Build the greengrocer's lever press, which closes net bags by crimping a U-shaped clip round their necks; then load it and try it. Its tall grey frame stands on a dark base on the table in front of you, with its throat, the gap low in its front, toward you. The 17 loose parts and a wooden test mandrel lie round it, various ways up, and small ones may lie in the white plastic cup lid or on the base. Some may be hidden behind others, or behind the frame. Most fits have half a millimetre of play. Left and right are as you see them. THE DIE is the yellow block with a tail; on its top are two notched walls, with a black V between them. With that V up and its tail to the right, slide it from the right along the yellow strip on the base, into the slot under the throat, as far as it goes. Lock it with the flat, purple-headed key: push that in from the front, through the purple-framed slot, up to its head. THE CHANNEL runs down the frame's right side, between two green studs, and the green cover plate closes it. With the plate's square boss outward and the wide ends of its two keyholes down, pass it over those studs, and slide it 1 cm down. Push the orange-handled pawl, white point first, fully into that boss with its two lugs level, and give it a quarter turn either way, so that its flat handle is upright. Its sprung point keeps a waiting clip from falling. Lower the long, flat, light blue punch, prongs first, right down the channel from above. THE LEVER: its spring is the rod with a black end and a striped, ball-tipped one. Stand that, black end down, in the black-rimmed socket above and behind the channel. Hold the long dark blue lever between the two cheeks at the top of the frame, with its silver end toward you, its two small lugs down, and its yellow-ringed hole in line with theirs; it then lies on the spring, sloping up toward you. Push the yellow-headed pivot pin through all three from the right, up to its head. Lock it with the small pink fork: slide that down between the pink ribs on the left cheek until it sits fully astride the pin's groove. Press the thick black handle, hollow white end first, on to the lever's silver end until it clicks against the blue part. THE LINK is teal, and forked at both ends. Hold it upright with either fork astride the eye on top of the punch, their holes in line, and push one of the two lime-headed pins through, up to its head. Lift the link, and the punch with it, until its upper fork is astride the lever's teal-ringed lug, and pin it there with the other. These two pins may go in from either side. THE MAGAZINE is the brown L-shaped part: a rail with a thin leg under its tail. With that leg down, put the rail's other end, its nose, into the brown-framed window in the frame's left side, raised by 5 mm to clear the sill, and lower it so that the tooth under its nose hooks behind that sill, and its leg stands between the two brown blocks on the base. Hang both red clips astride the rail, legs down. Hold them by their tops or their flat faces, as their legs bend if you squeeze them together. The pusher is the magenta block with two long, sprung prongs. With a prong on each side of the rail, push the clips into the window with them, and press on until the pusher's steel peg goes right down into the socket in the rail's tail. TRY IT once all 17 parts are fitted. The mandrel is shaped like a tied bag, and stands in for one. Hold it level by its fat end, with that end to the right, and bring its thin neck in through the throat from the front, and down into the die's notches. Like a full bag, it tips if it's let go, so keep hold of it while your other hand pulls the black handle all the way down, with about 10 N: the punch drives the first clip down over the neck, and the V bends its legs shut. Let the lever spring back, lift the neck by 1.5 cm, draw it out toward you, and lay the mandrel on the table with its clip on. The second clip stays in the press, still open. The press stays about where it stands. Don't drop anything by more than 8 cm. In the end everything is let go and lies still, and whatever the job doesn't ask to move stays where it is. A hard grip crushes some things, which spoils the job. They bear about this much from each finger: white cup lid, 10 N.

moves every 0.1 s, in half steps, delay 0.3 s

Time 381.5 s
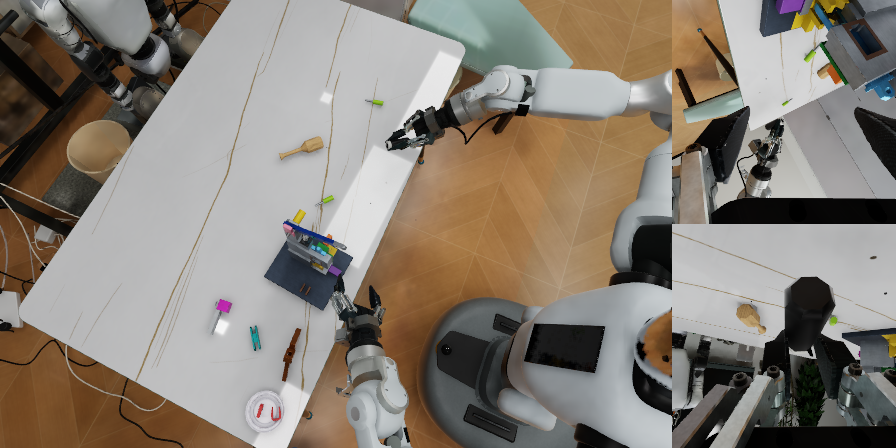C572 R531754380422559478535513407023e678686380 L511739296493552585416451523085e536684144

R462506370512446503490
R460506371511448504490
R461508372511450504490
R460502375509456505490
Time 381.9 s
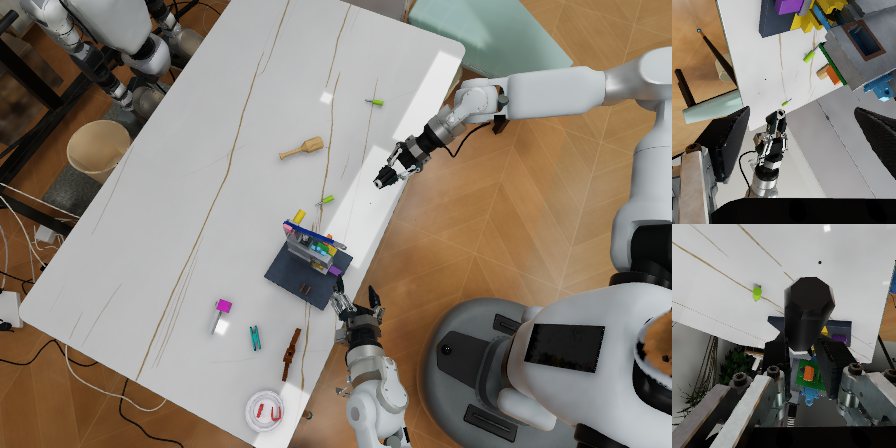C572 R523754351434559453569522431023e659675383 L511739296493552585416451523085e536684144

R460496380506462504490
R465496399505472502490
R469494417504480503490
R478494446502488504490e458500491
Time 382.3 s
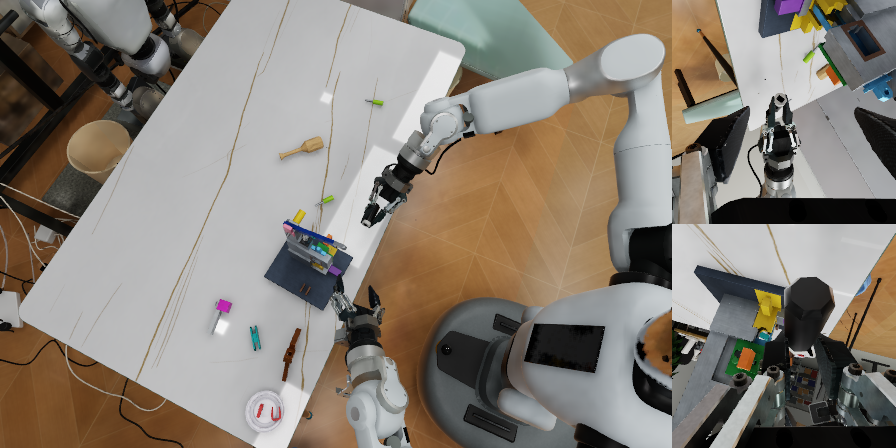C572 R516755323452562437588528461023e636666382 L511739296493552585416451523085e536684144

R486496462501492502490e473504495
R492498484
R496498491
hold
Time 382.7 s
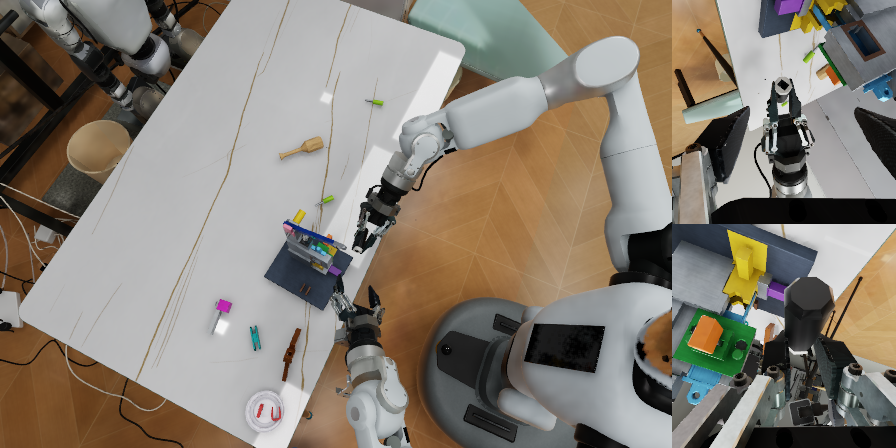C572 R512755312457562434590529468023e626664380 L511739296493552585416451523085e536684144

hold
hold
hold
hold
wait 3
